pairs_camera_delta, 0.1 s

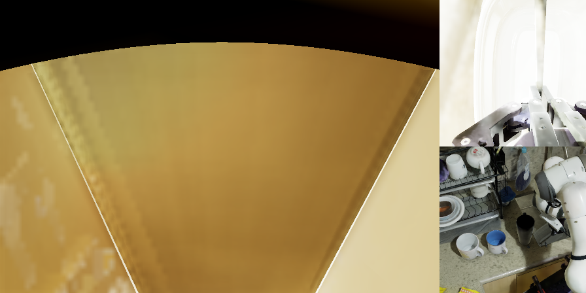R -42 450 1734, 5 85 53, -97 17 -17, 7. Camera 1510, 0 -77 -64

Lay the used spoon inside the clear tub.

position x=-6 y=+7 z=+18 rotation rx=+1.2 ry=+0.9 rz=+2.2 grip=-7
